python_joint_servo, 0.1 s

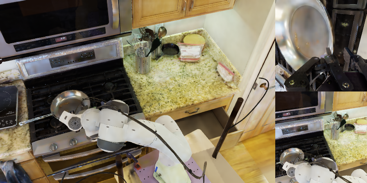R joints 82 46 -49 -125 -29 182 -3, 555 334 95, 61 -9 -79, -78 12 -61, 31. Camera -499 485 1556, 56 -33 -76, -51 -86 0
arm.servo_j([1.434, 0.795, -0.852, -2.179, -0.498, 3.175, -0.048])
arm.gripper.move(0.031)

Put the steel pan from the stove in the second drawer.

arm.servo_j([1.378, 0.839, -0.818, -2.136, -0.493, 3.194, -0.051])
arm.gripper.move(0.032)
